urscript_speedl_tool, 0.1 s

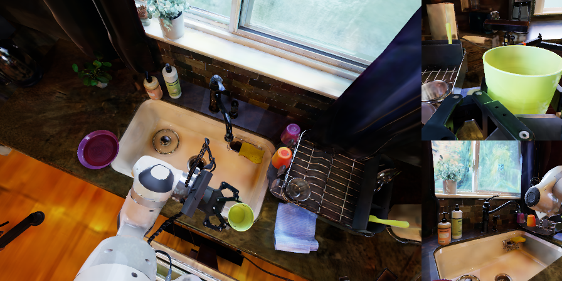R 99 666 -13, 89 18 -43, -44 5 -90, 69. Camera 912, 1 94 33, 100 -1 0

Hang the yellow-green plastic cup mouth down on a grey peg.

speedl(in_tool([-0.004, -0.023, 0.007, -0.03, -0.03, 0.39]), a=5)
rq_move(175)
